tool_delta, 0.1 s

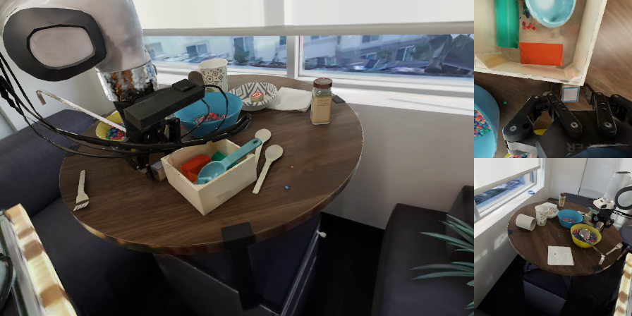R -198 332 431, 0 100 -3, -63 -2 -77, 52. Camera 354, -7 60 80, 99 11 0

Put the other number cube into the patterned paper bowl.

R495499503503497499460
